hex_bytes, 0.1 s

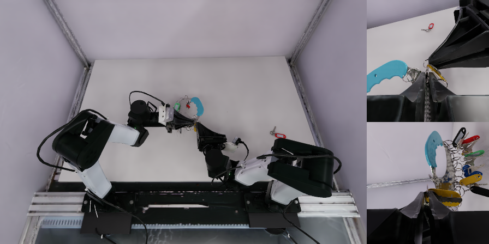R 46 691 368, -6 6 100, -7 100 -7, 2. L 7 685 388, 100 -4 -3, -1 23 -97, 2. Camera 853, -3 87 49, 100 3 0

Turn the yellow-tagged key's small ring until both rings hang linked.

7FA8027F5800800800FFF800800800800800800FFF
